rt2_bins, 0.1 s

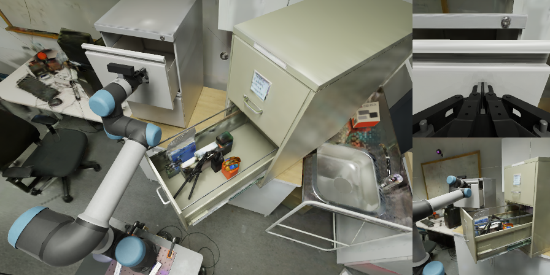R 612 158 589, 96 10 -26, 11 -99 1, 1. Camera 20 -354 1150, 53 20 -82, 35 -94 0

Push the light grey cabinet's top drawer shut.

0 133 129 128 128 128 128 255
